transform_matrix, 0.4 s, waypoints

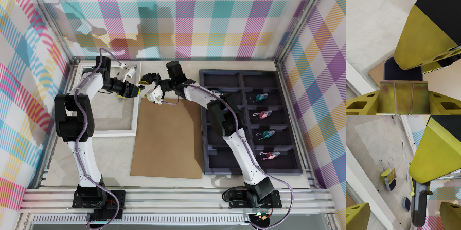R 477 150 106, 6 95 -32, 33 28 90, 68. L 457 185 119, 24 -68 -69, -63 -65 42, 41. Camera -167 10 960, 51 0 -86, 0 -100 -1
right matrix: -0.941 0.333 0.060 0.477 0.160 0.282 0.946 0.150 0.298 0.900 -0.319 0.106; gripper: 0.068
left matrix: 0.735 -0.634 0.242 0.457 -0.334 -0.648 -0.685 0.185 0.590 0.422 -0.688 0.119; gripper: 0.041

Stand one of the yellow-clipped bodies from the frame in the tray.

right matrix: -0.946 0.318 0.064 0.477 0.156 0.273 0.949 0.150 0.284 0.908 -0.307 0.117
left gripper: 0.030
